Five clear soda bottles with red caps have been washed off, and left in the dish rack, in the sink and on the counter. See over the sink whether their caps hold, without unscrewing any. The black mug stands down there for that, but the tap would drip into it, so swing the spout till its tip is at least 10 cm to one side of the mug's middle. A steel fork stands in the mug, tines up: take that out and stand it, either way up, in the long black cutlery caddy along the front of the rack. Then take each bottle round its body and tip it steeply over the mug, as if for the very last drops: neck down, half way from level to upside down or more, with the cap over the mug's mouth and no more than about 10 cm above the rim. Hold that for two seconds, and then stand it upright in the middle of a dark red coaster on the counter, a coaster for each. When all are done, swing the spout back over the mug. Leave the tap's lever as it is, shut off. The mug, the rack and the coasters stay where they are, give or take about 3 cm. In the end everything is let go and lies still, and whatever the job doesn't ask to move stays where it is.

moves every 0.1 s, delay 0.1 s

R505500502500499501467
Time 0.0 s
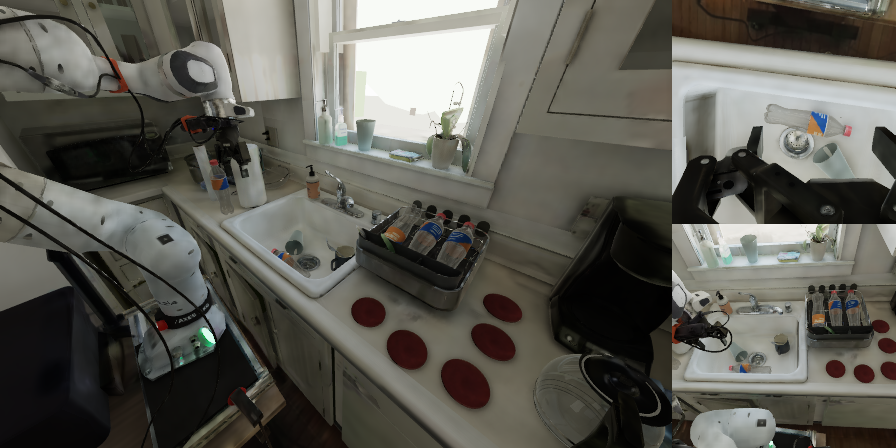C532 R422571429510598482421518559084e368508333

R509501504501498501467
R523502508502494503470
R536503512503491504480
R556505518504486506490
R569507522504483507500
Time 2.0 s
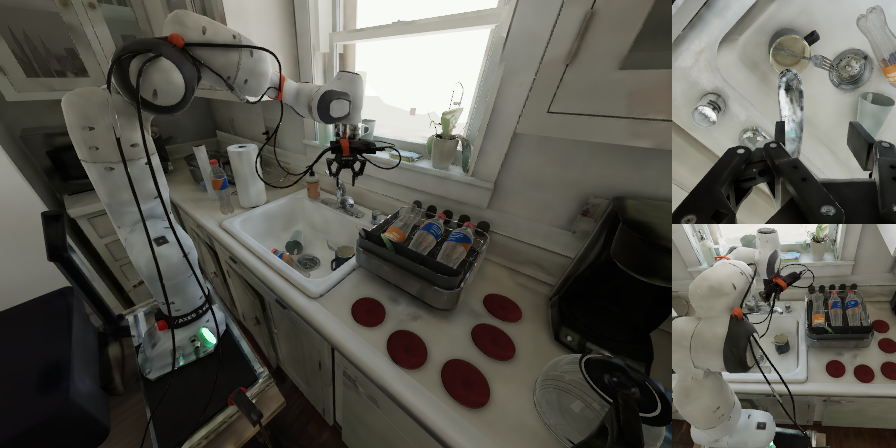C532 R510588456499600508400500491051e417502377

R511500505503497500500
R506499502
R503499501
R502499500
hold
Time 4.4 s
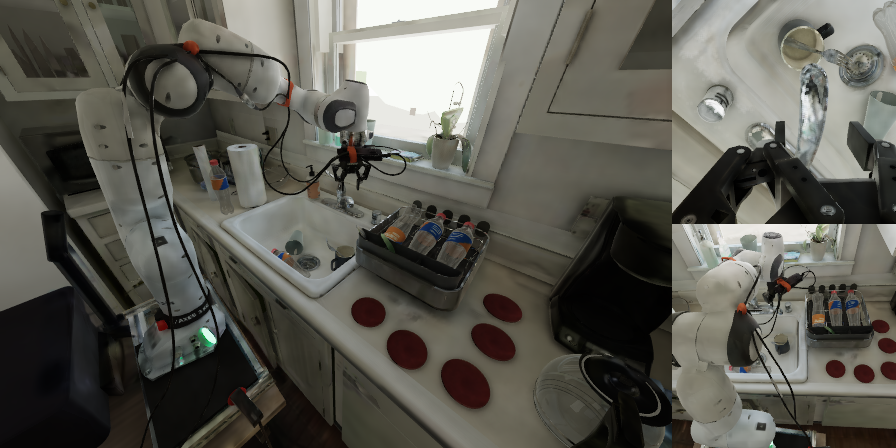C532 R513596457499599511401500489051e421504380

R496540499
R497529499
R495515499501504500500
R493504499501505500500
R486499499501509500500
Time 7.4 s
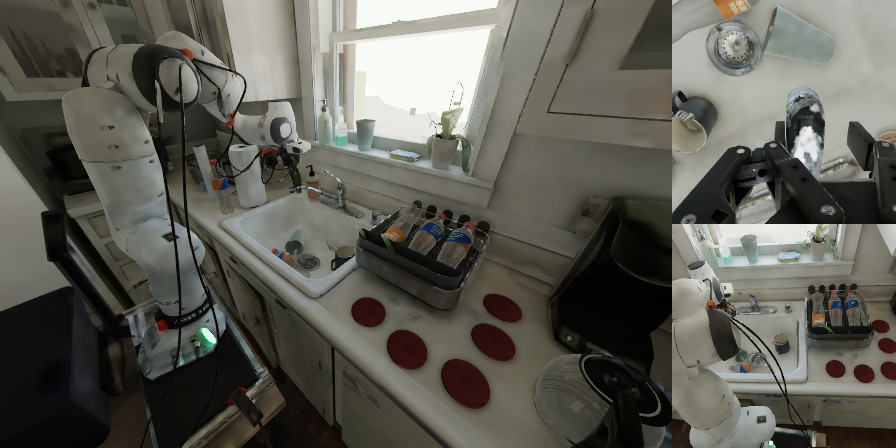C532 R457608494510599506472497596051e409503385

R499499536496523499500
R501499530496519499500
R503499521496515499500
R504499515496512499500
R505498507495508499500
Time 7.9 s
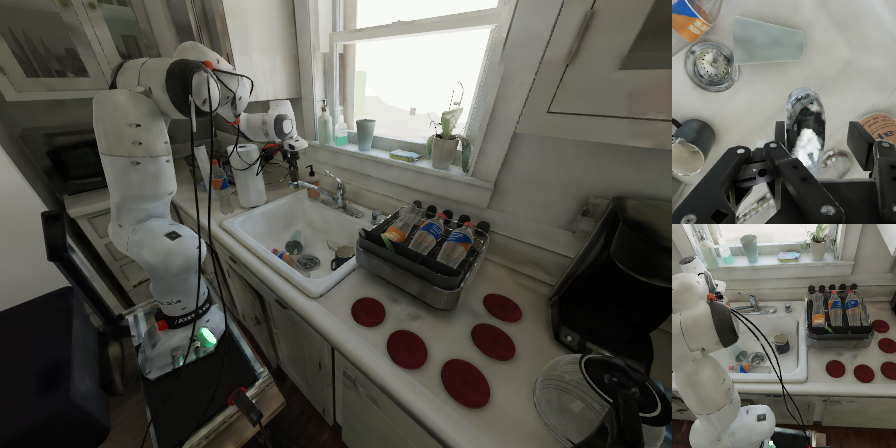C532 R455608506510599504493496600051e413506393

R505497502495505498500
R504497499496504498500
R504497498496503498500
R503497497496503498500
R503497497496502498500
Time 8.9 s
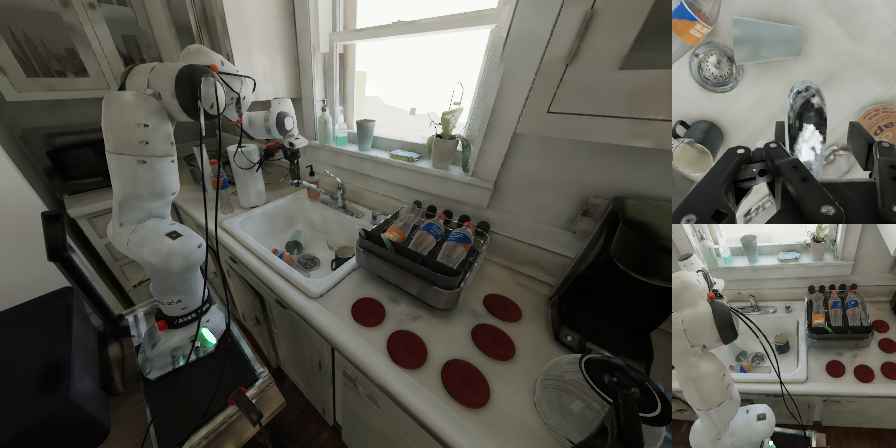C532 R457608506511599500498500600051e414508396

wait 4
R499495498
R499492497500499499500
R499481495500498499500
R498471493500497499500
R500457489500493499500
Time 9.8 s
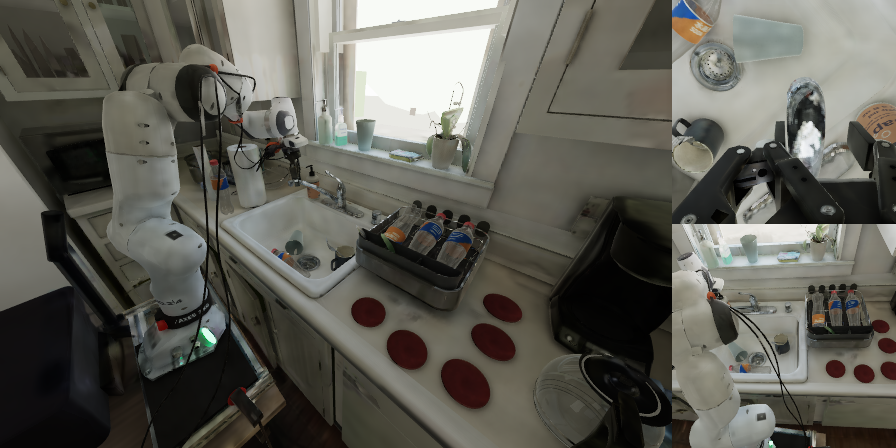C532 R457605507512599500498501600051e413507395

R501447486500489499500
R505453479498479498500
R509463473497471498500
R513477469496466497500
R516488466495463497500
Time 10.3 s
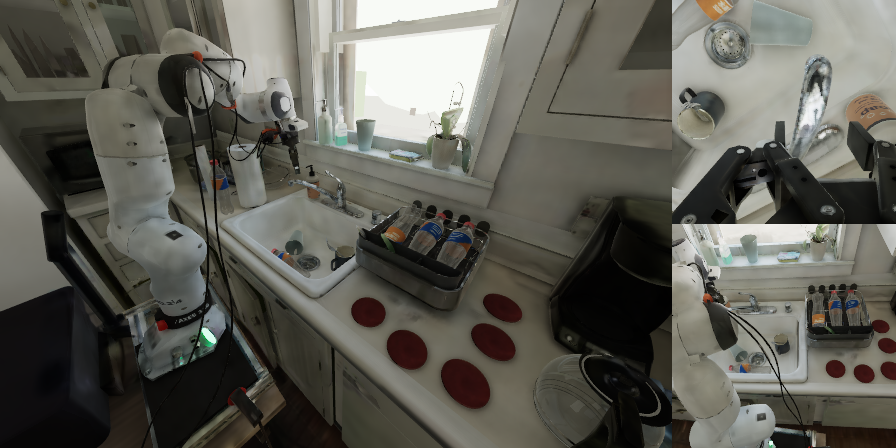C532 R459589502515599501475503597051e410504390

R515498464494462496500
R514503463493461496500
R513508464493460496500
R513510466493460496500
R514514468494459496500
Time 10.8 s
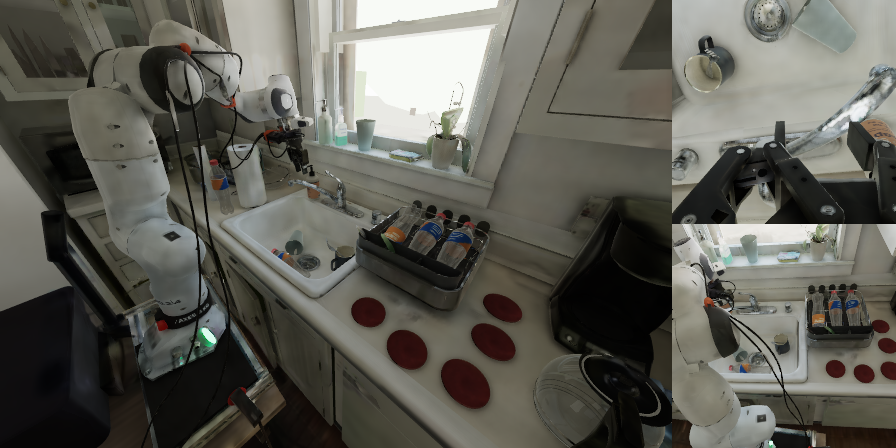C532 R465590492518598497435514575051e409502384

R514517469494459496500
R514520470494459496500
R514521471493459496500
R514523472493459497500
R514524473493459497500
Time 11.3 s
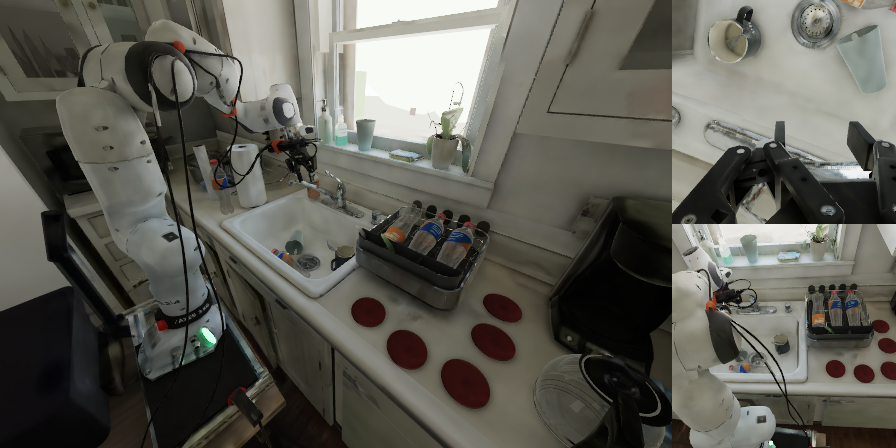C532 R471597483522597496409522534051e408501381

R514526473493459497500
R514527474493459497500
R513528474493459498500
R513529475492458498500
R513529475492458498500
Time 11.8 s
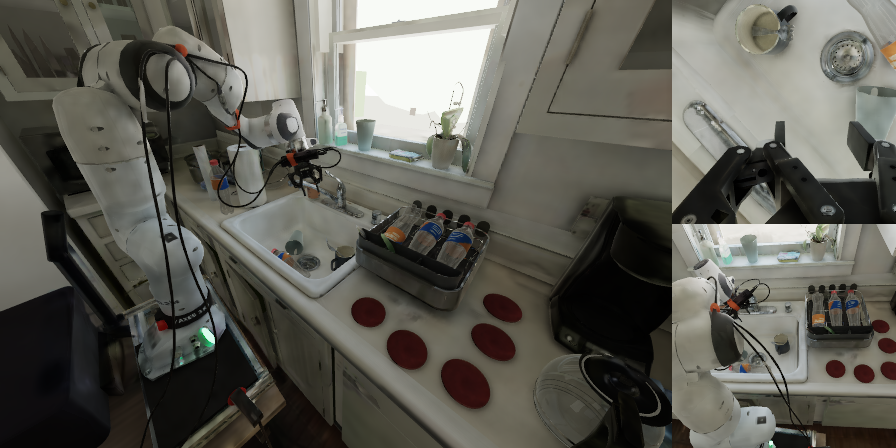C532 R476608475526597495404525484051e409501379

R513530476492458498500
R512531476492459499500
R512533477492459500500
R512534478492459500500
R513535480491458500500
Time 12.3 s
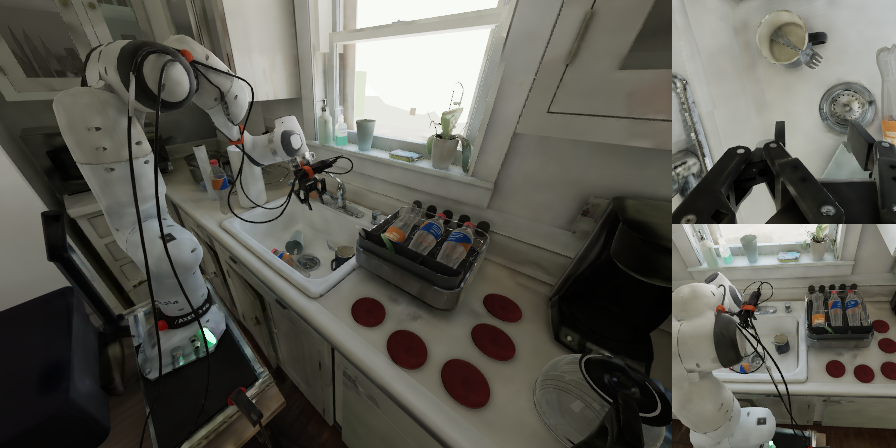C532 R481618467528596494421520442051e410501379

R512536480491458500500
R512537481491458501500
R511536482492460502500
R511535482492461502500
R509530485493465501500
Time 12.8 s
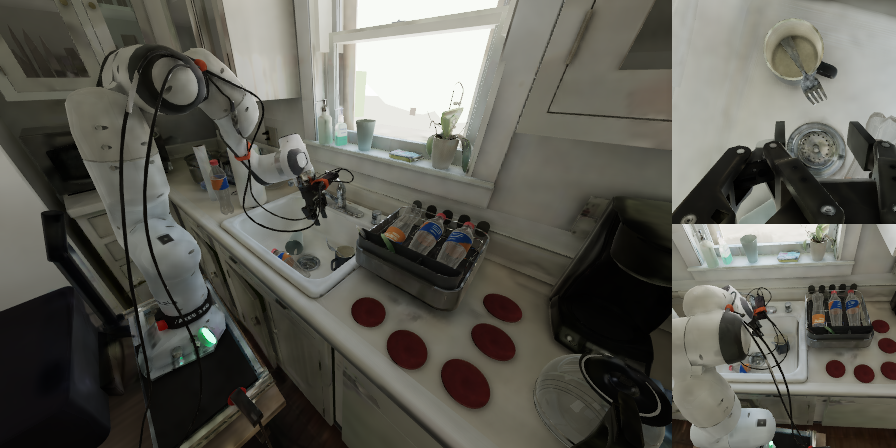C532 R486632458529595494462506408051e414502382

R507525488495470501500
R503518492497477501500
R501512495499483501500
R500506498501489501500
R499502499502492501500
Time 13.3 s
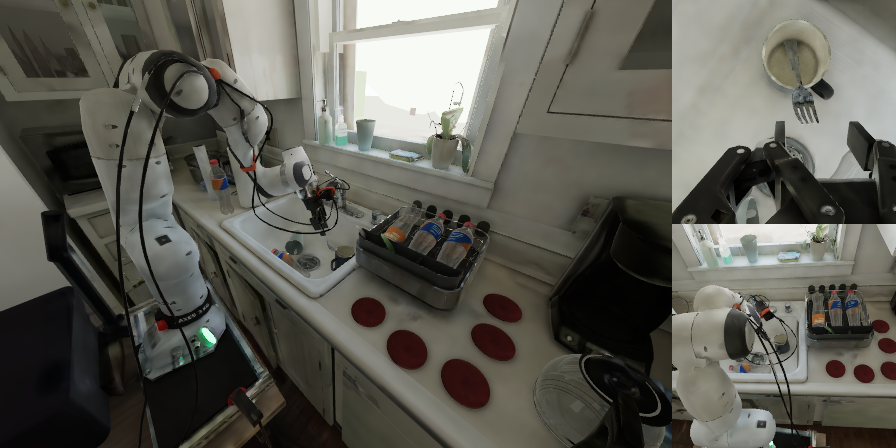C532 R489639455530595494487498401051e418504384

R499500500503495501500
R499500500504496501500
R499500500504497501500
R498500500504497501500
R498500499503498501500
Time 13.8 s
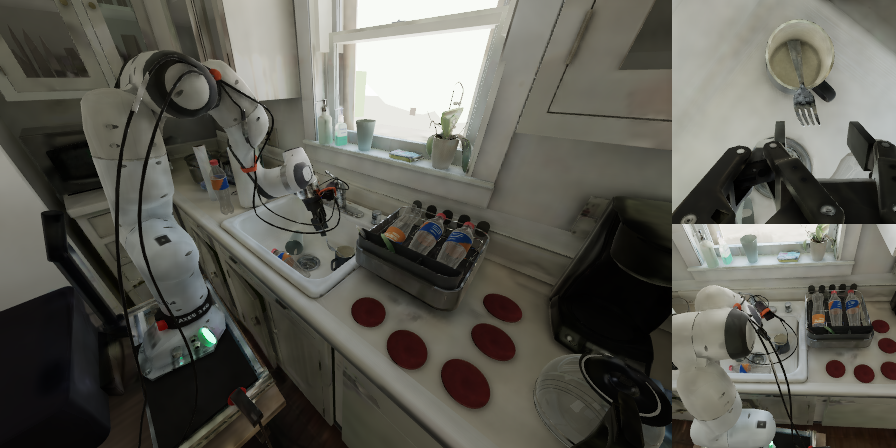C532 R489640455530595496490499401051e418504384

R497499499
R496498500
R496497500
R497496500
R498497500
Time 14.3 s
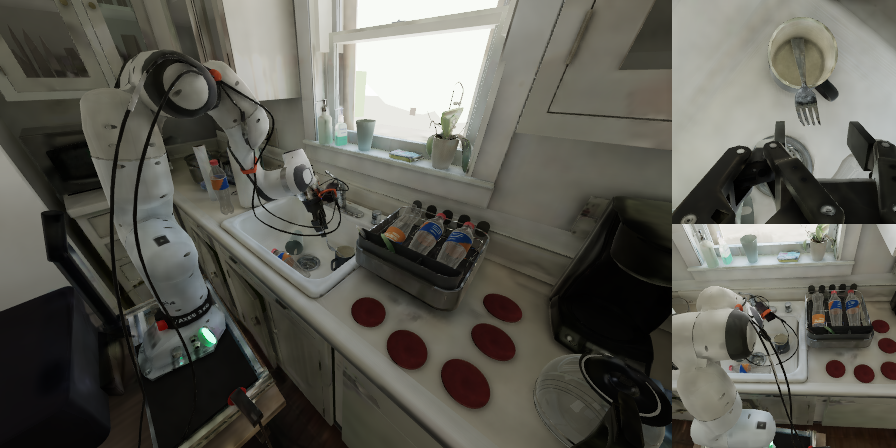C532 R488640455529596498491500400051e418504383

R499498499
hold
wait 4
R503506500499499499500
R505511499500498499500
R510526498500497499500
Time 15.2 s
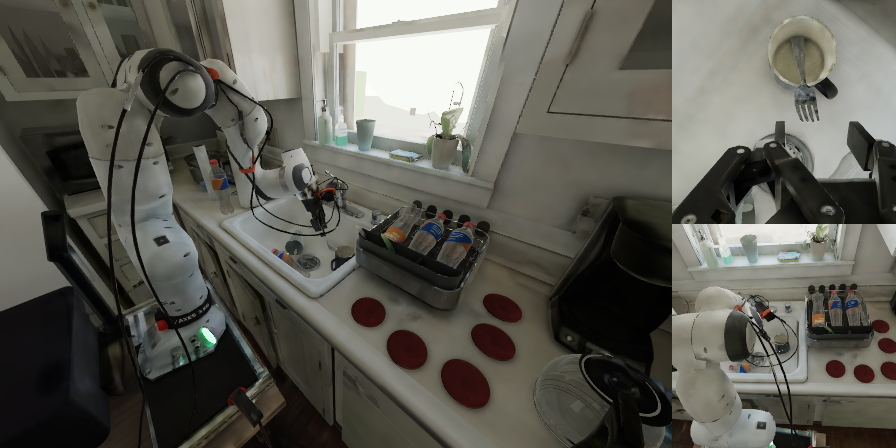C532 R488639454529596498491501400051e419504383

R515540498501495499500
R519550499501496499500
R520556500
R518550503
R518542508500501499500
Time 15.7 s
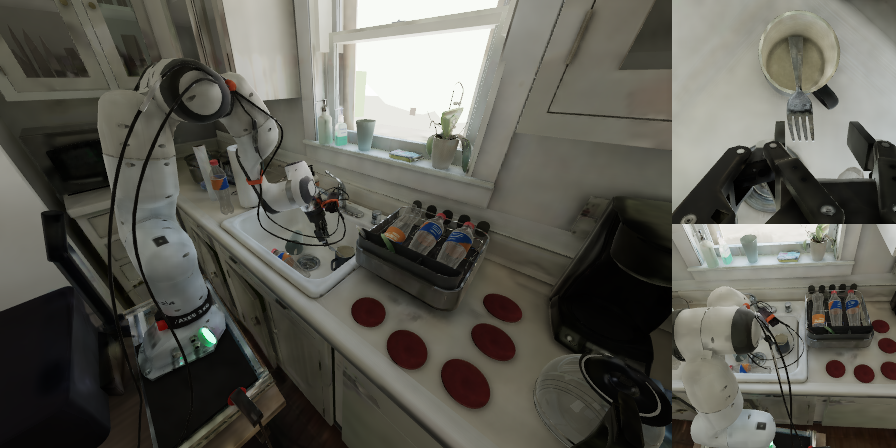C532 R491653451529596499496500400051e425508388

R517531510
R515524511
R513516510
R510511509
R508508508501501498460
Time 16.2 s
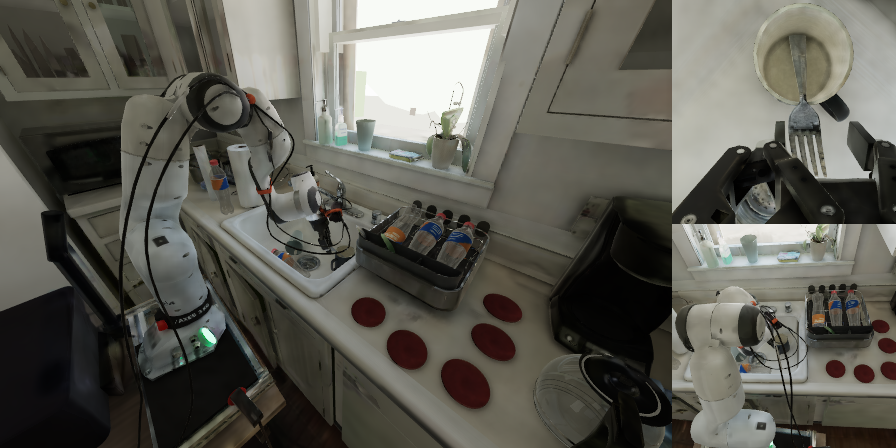C532 R494660451528596498496500400051e430512393

R507506507501501498460
R507506507501501498460
R507506506500501498461
R506506505500501498471
R505506504500501499473
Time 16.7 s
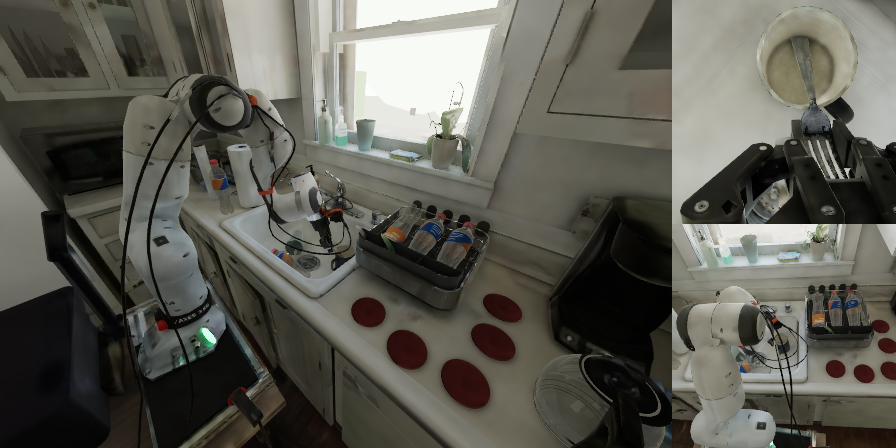C532 R495660453530595499495500400026e431513394

R504506502500501500473
R502506500500500500473
R501506499
R500506499
R499505498
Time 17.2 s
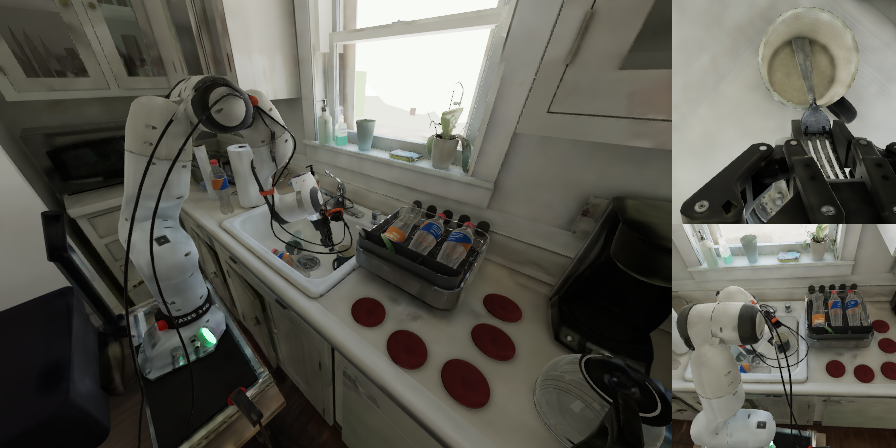C532 R496660454531595499495501400026e430513394

R499505498
R498501499
R496497499
R491485499
R486474499
R478454499
R470435497
R462415492
R455403486
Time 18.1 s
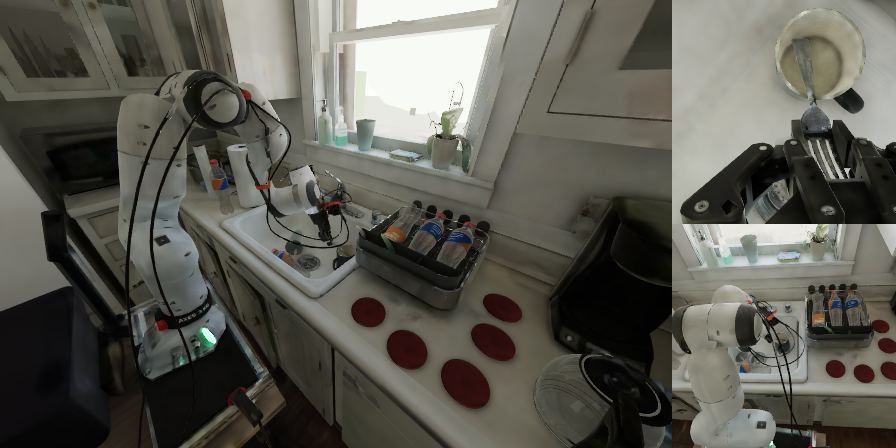C532 R492650459531595501494503400026e424509389

R464396477500507501490
R474394469502514502490
R491400462506521504490
R501407460509525505490
R512416459511528507490
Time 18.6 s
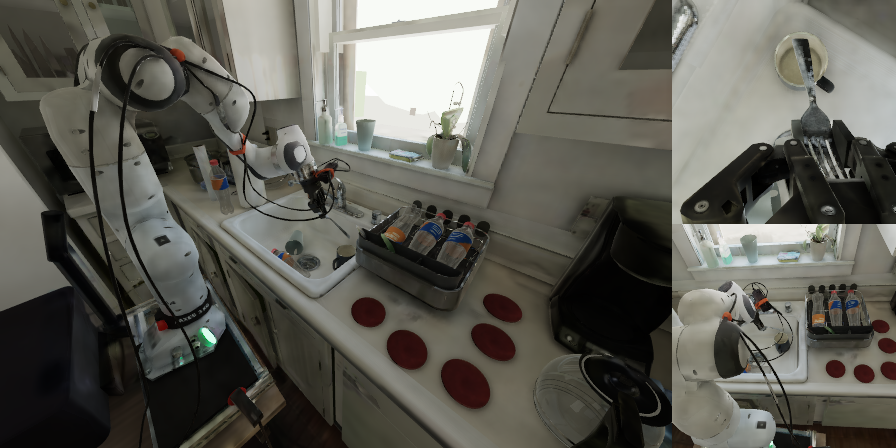C532 R489614455530595501474509404026e407499372

R520422459513530508490
R527427460514531509490
R529431462515532509490
R531435462516532509490
R532439462517532509490
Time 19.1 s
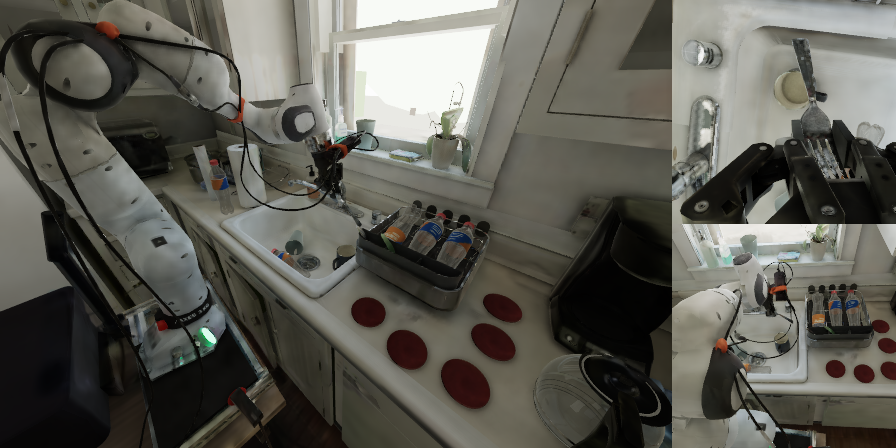C532 R504587441525596508438523425026e399498360

R534443459517532509490
R536447457517531509490
R537452455517531509490
R538456454517531510490
R539463452517531510490
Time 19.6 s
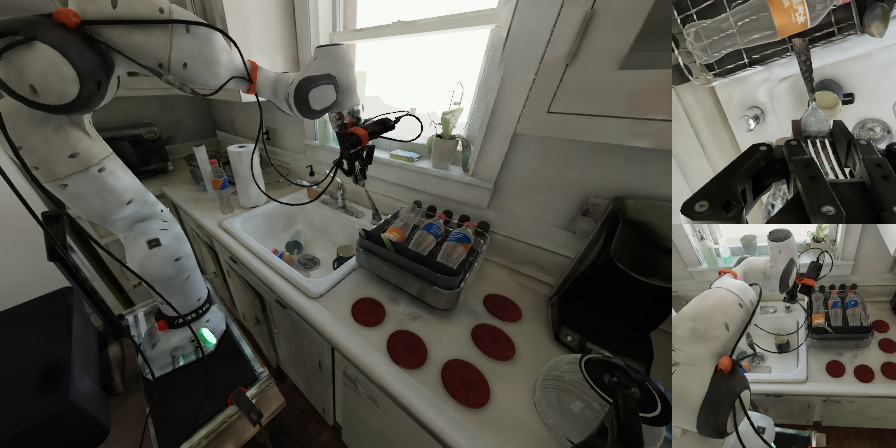C532 R521570425525595518414530460026e400498357

R541468451516531510490
R542474449515531510490
R542478448515531511490
R541483447515531511490
R540486445515531511490
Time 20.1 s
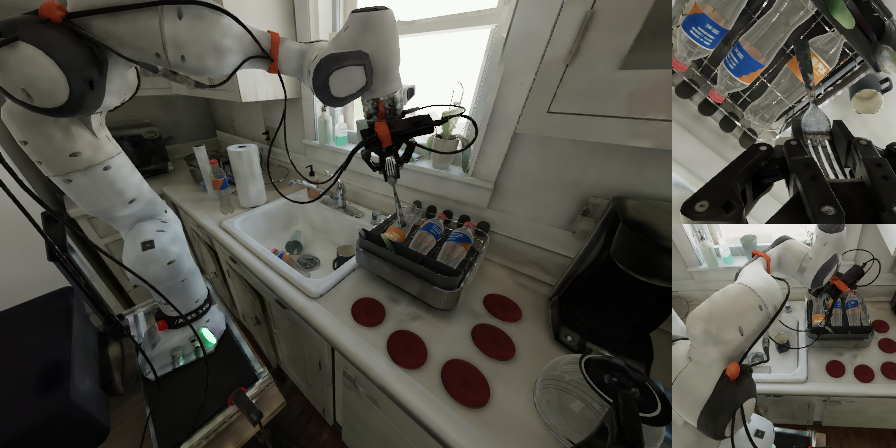C532 R542559399528593525404525511026e407498357

R538491443514530511490
R537494442514530512490
R533498446513528511490
R531500450512527510490
R524502462510522509490
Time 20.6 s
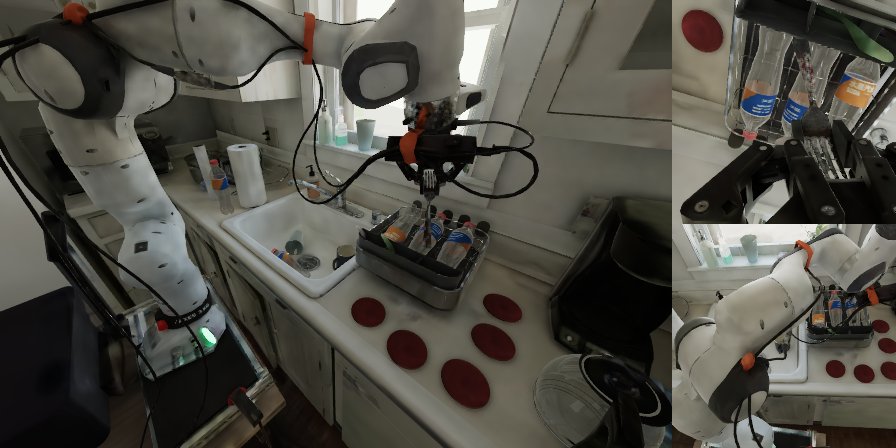C532 R557558372530592527416512553026e417500360

R519502471509518508490
R512500484508512506490
R507498493507507505490
R500496502506503504490
R496494508506500503490
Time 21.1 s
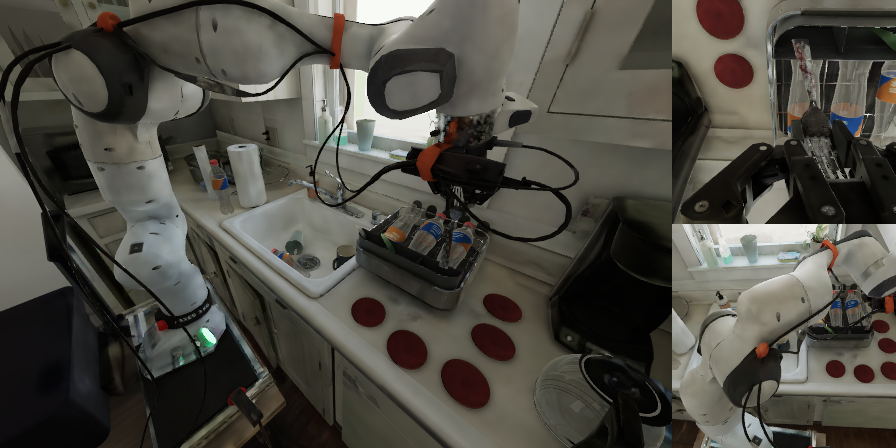C532 R564561360530592525428505570026e425503361

R493493511505498502490
R492493512505497502490
R491493512505497502490
R491494512505497502490
R493494510504497501490
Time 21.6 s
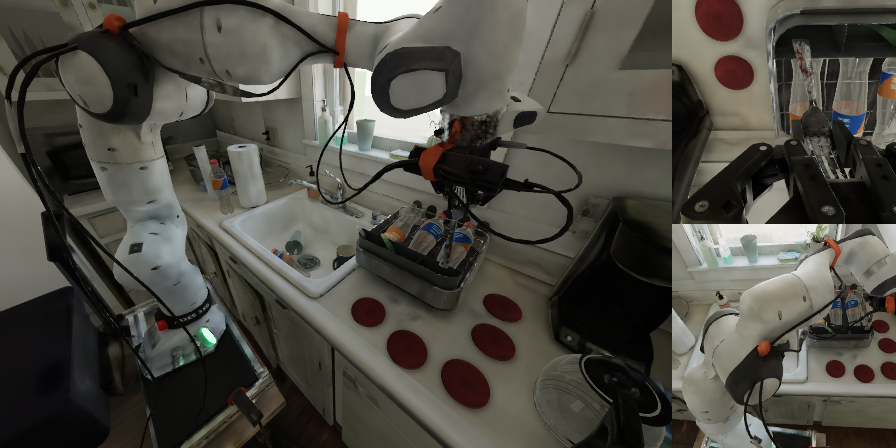C532 R564560361529592526429503570026e427503361

R494496507503497500490
R496497504502497500490
R496499502
R497499501
R498499500
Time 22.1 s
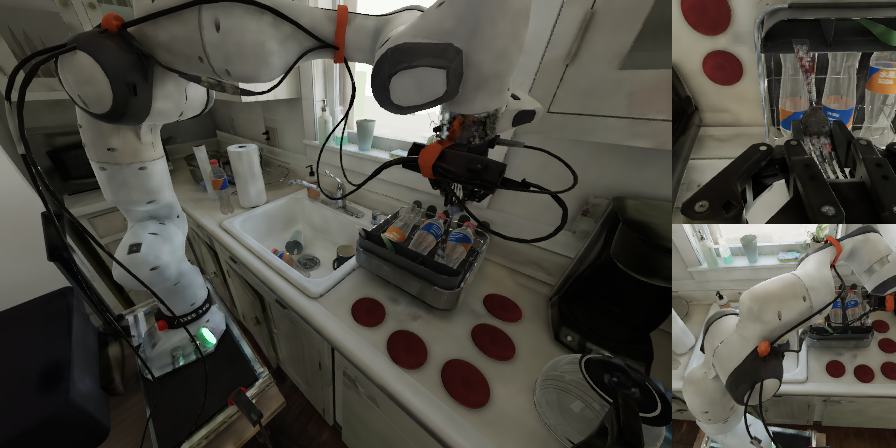C532 R563559363527591530427499569026e427503361

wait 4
R499502500
R499502500
R499502500
hold
hold
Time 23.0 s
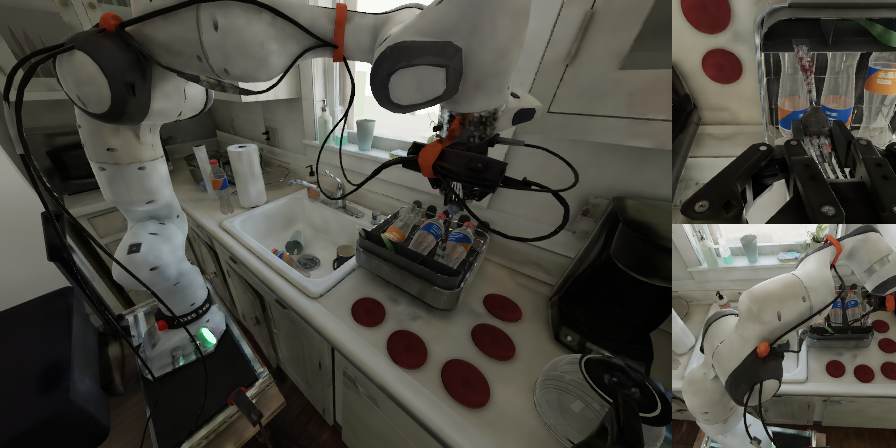C532 R563559363527591530427500568026e426503361

hold
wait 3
R501504500
R501509500
R501524500499501499490
R502536499499501498490
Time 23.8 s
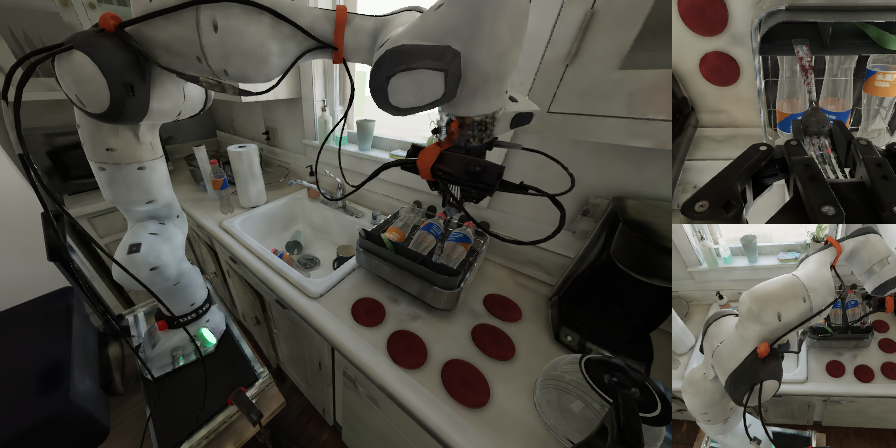C532 R562561363527592530427499568026e426503361

R500550497502501495490
R498559495505500494490
R494557493507500493490
R492550490507500492490
R493537491506501492490
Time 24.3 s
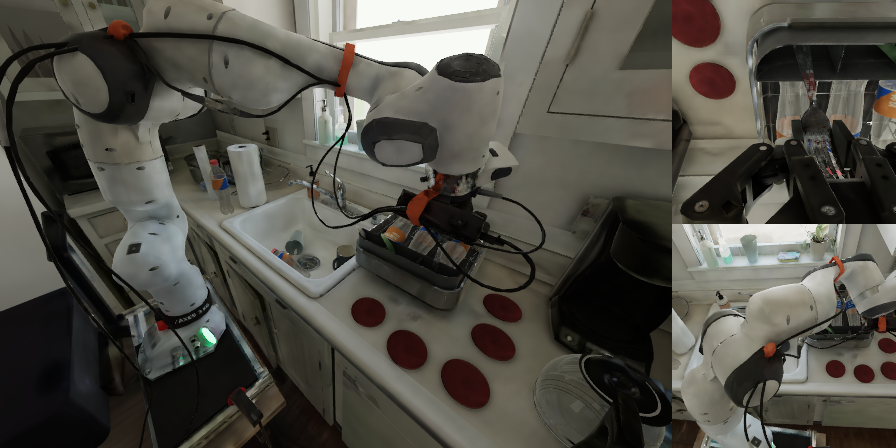C532 R561582362531588536427498568026e426503360

R494527492505501493490
R496517494503501494490
R497512495502501495490
R499508496501501495490
R500506496501500496490
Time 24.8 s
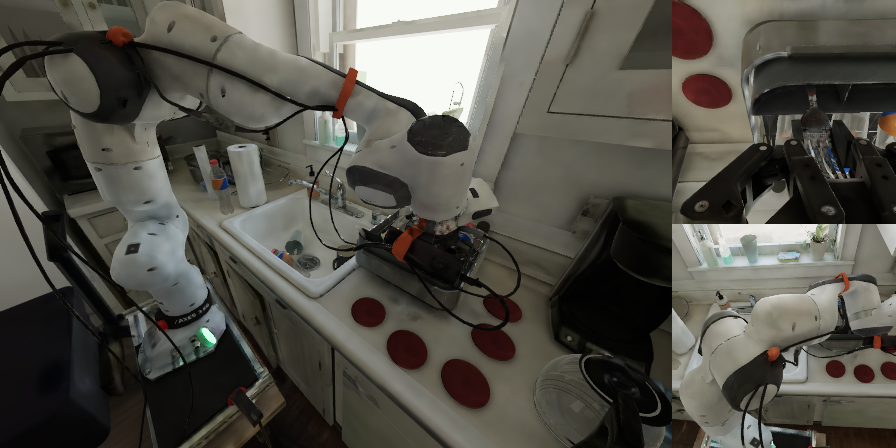C532 R559590360536584541427498568026e425502359

R501507496500500497490
R501508496
R502508496
R503508497
R503508497
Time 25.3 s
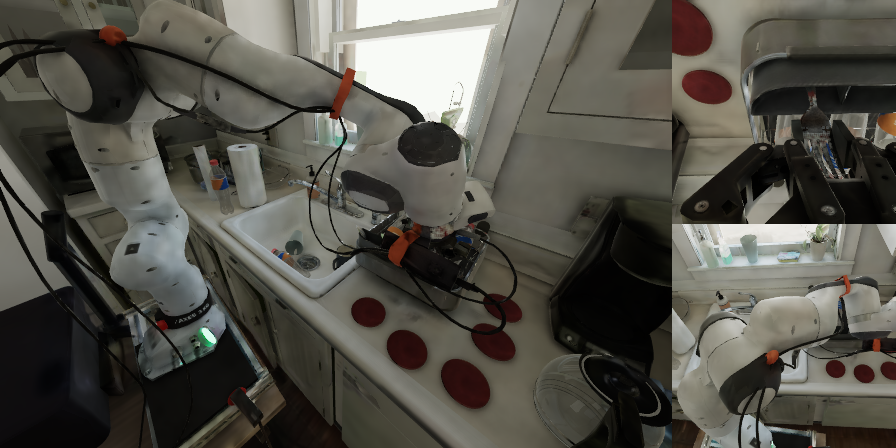C532 R558590359537583542427499568026e423502359

R503508497
R503508497
R503508497
R503508497
R503508497
R503508496499501500526
R503508496499501500526
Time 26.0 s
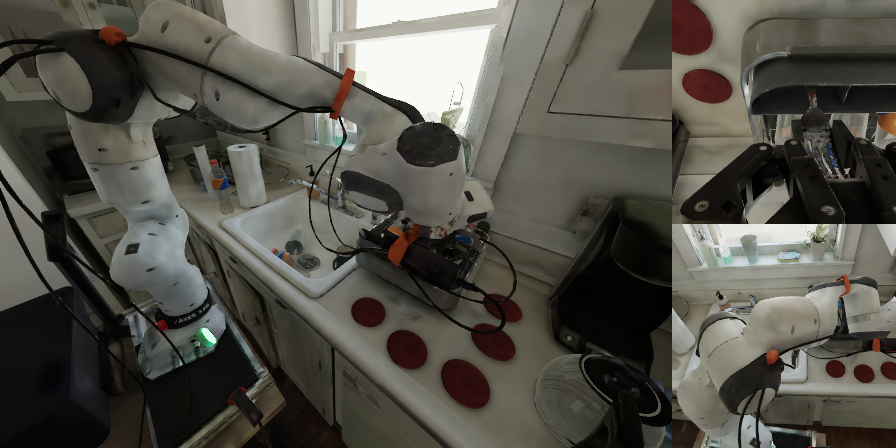C532 R558590360538583542427499568026e423502359

R502508496499501500526
R504505497499501499518
R506501497499501499509
R505498498
R504497498
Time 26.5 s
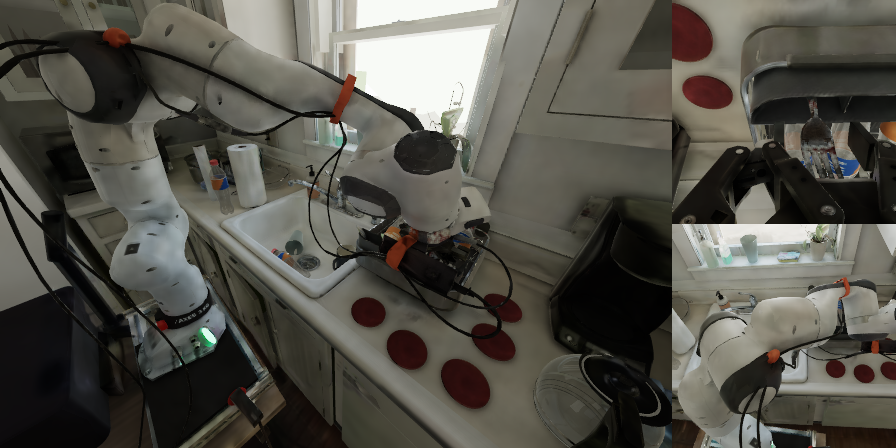C532 R558593359538583541427499568052e424502359

R504497499
R503497499
R503497500
R502498500
hold
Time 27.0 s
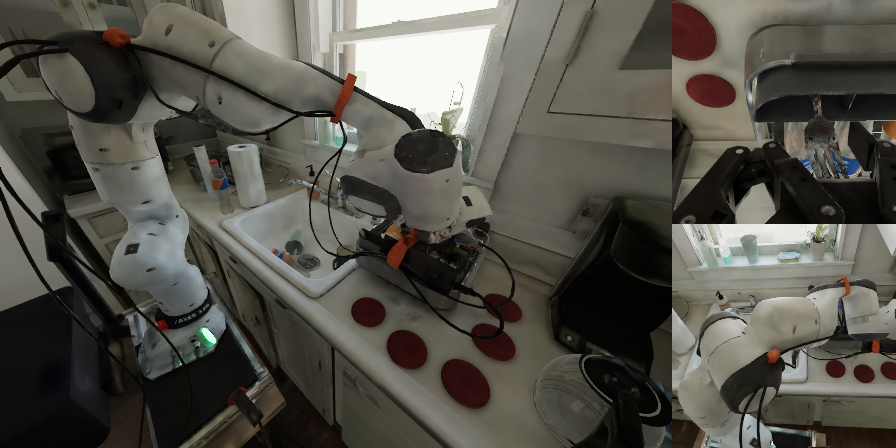C532 R559592359539583541427500569052e424502359

R499497498
R497494495
R492486489
R487478484499500500500
R478464480499499501532
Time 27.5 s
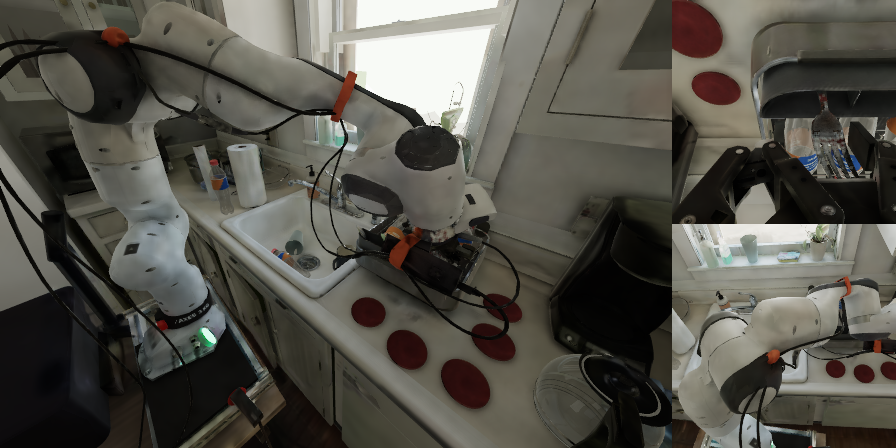C532 R560590356540582540428502569052e422502358

R470451479500499501532
R461443486501497501529
R455441493502496499520
R446451510503492499511
R439463525503490500500
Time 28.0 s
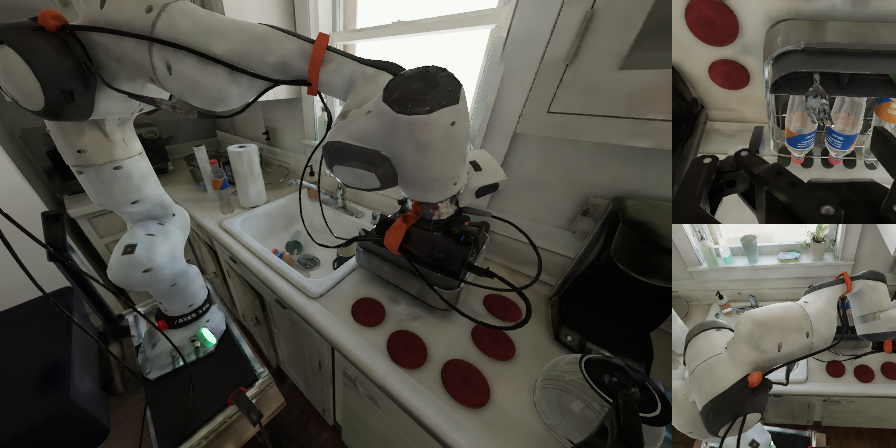C532 R552571351542581541425505566084e411499354

R429480542504486501500
R423490555504484501500
R418500565505481501500
R415506571506479500500
R413511573506477500500
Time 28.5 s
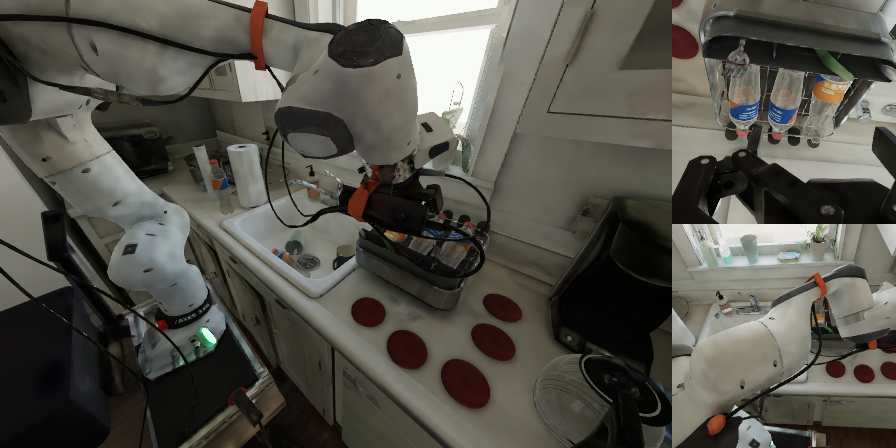C532 R532564369534579552414503551084e393499349

R412514573507477499500
R412515572507477499500
R413515572508477499500
R413515571509477500500
R414515571509477501500
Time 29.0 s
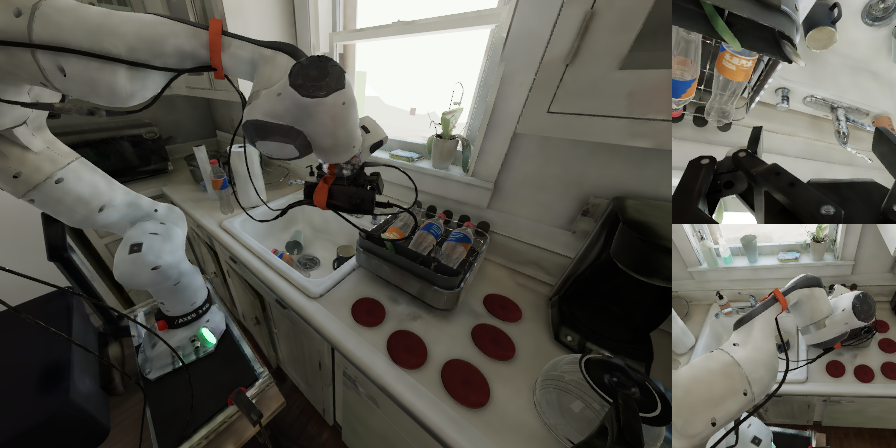C532 R509568394520575563404502528084e378502344

R414516569510477501500
R414515568510476501500
R413515565509476501500
R413514563509477502500
R412513561509477502500
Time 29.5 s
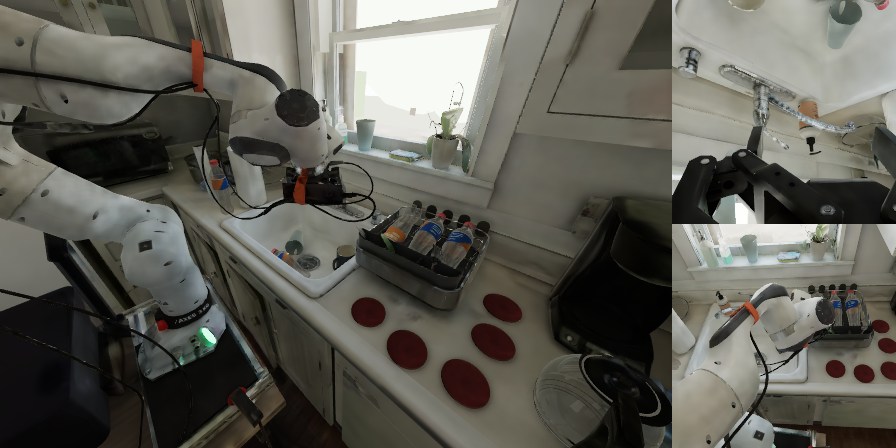C532 R479574423497568573400500496084e372506335

R411512559509477502500
R411511557508478502500
R412511555508478503500
R412510552507479502500
R413511550507480502500
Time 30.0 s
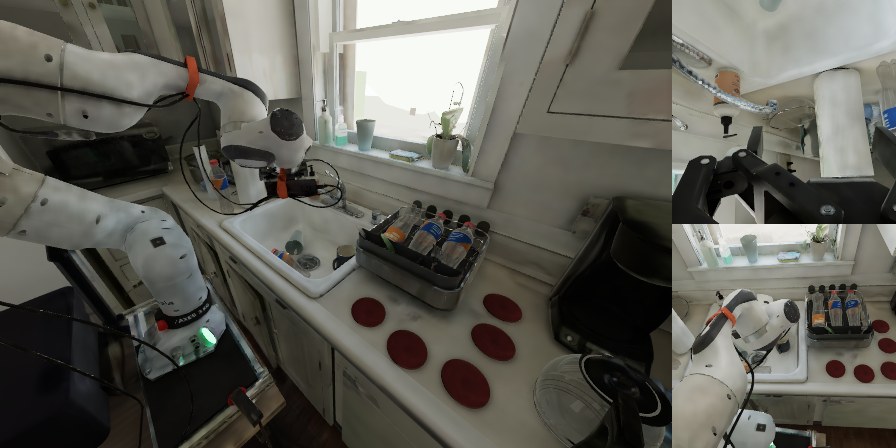C532 R449577447473561574406498467084e374508329

R413511548506481502500
R413511547505482502500
R413512545504483502500
R414513544504483502500
R414515543503484501500
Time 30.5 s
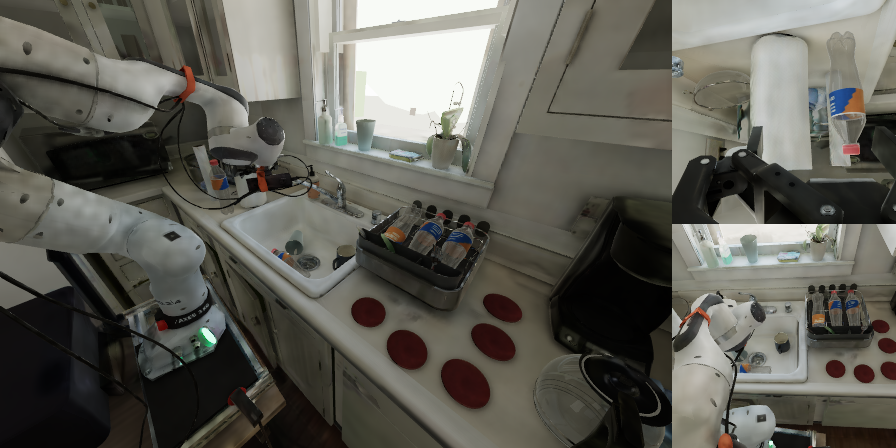C532 R416579466454555570416499446084e382506329

R415517544503485501500
R422518545502488501500
R427520546501490501500
R443523543501493500500
R456526540500496500500
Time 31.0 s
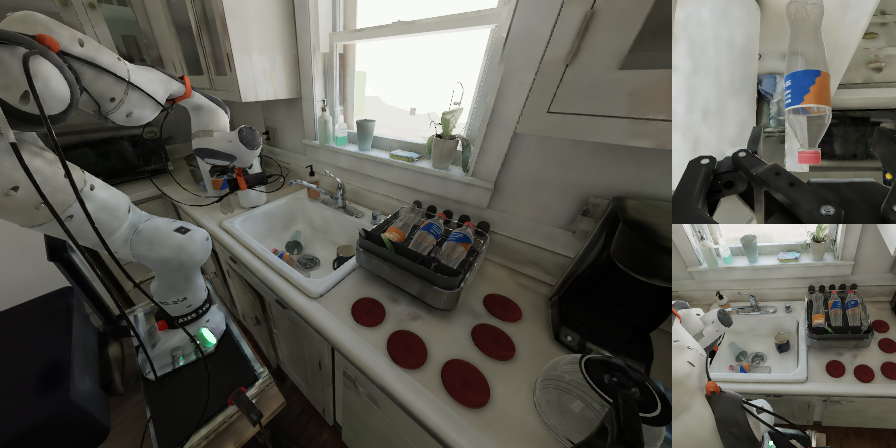C532 R387586482444553564425500434084e390501339

R473522531
R483518524
R491510515
R495503509
R497499504
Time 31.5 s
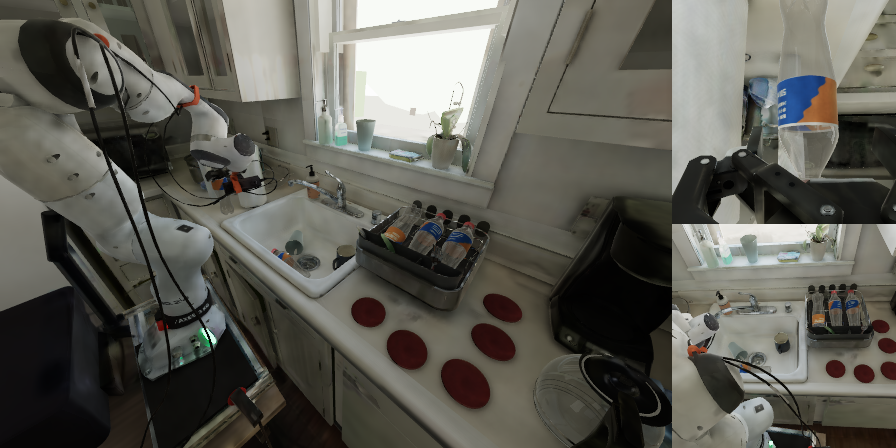C532 R380593490443553562426499433084e393498352

R497497502
R497497500
R497497500
R497498499
R498498499
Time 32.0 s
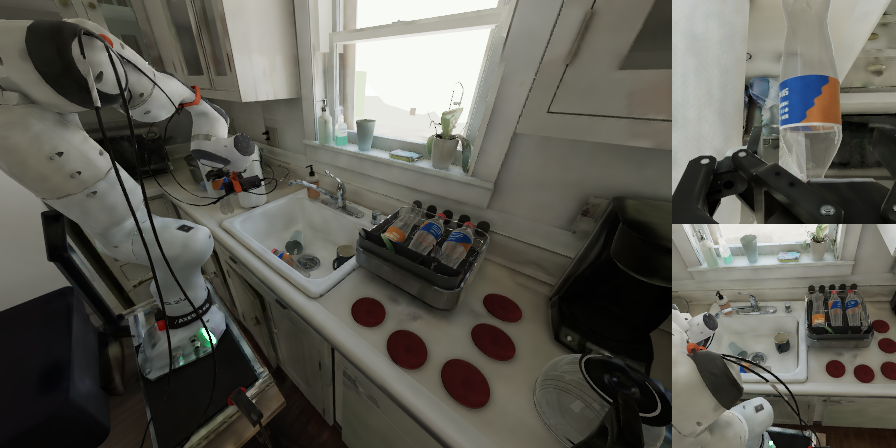C532 R380593490443553563426500433084e393498353

R500498499
R501498499
R502498499
hold
hold
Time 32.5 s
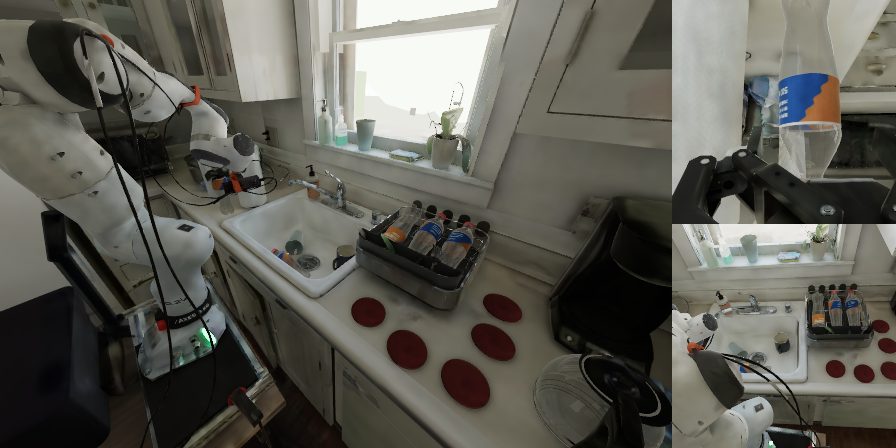C532 R380592491443553563426500433084e393498352

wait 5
R499501499
R499501499
R499501499
R499501499
R500501499
R500501499
R500501499
R496504502
R493507505
R483514515
